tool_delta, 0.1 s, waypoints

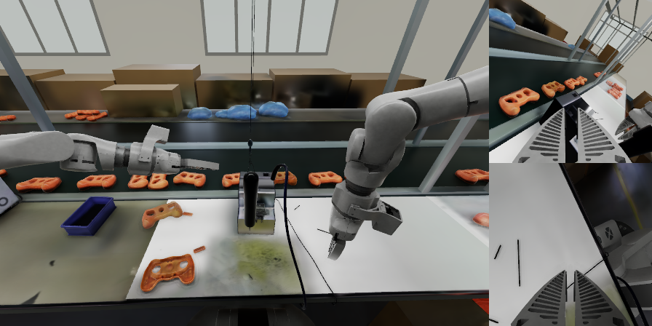R 251 518 332, 0 100 0, -41 0 -91, 13. L -103 358 534, 85 38 38, 53 -52 -67, 20. Base. Camera 579, 0 54 84, 100 0 0

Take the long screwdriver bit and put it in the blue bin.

R499500500500499500501 L500500500499500501499 B519493498
